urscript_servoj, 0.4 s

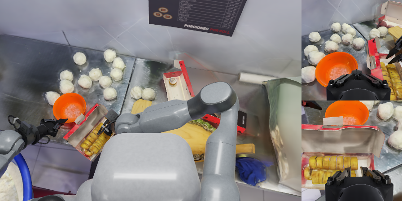R joints 25 77 -87 103 115 -21 37, 405 177 69, 29 44 -85, 83 -56 0, 28. L joints 144 -12 -86 -112 -59 13 21, 409 345 146, 61 -46 -64, -60 -80 0, 0. Camera -22 -46 1253, 43 1 -90, 0 -100 -1
servoj([0.4286, 1.3359, -1.5141, 1.7945, 2.0034, -0.3722, 0.6528]) # right
rq_move(176) # right
servoj([2.5125, -0.2107, -1.5035, -1.9541, -1.0260, 0.2276, 0.3717]) # left
rq_move(255) # left

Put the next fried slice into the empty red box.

servoj([0.4194, 1.3468, -1.5212, 1.7733, 1.9869, -0.3723, 0.6329]) # right
rq_move(177) # right
